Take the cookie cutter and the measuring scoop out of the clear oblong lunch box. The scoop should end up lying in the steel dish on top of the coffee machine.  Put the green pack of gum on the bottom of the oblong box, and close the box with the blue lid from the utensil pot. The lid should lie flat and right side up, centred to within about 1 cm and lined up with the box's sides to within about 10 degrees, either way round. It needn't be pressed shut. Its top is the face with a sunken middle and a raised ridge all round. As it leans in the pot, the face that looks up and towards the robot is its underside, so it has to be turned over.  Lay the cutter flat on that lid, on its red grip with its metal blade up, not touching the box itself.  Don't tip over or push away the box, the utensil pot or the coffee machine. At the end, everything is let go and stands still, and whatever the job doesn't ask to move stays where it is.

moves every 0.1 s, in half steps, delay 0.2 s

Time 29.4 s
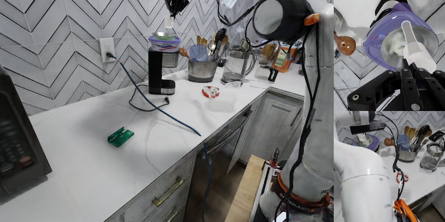C532 R507515482478592532418501443006e578500365

R482516518505500504493
R468530535508500508493
R468532535507500505493
R471544533505500504493
R475546529
R479544526503500503493
R485530515
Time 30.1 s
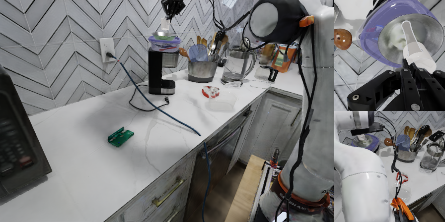C532 R502519488475590536418500443006e576502366

R490528509
R493526506
R494526504
R495528502
R495526502
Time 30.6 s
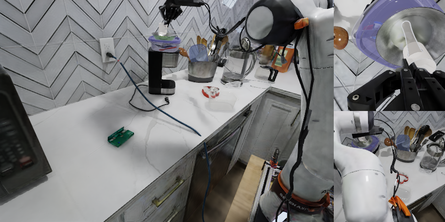C532 R500524491474589538417500444006e575503367

R496526500
R496526498
R499524497
R500518496
R500512494
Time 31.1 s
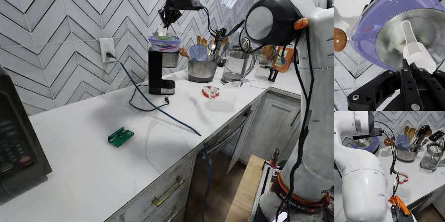C532 R499527492474589538417500444006e575503367

R500508494500498500515
R500506494500498500515
R503504493498498499515
R503502493498500499506
R503500493
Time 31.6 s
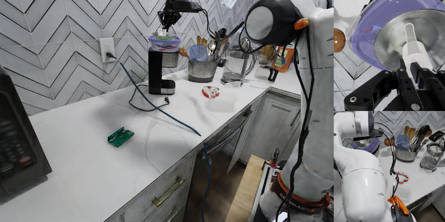C532 R498529492474589538418500443018e575503367

R502498494
R502500494
hold
hold
hold
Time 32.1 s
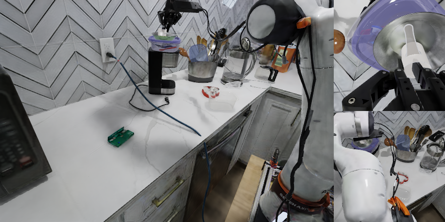C532 R499529492474589537418500443022e575502366

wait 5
R503468499
R504438495
R510436465500504500500
R512448440500510500500
R513472436498512499500
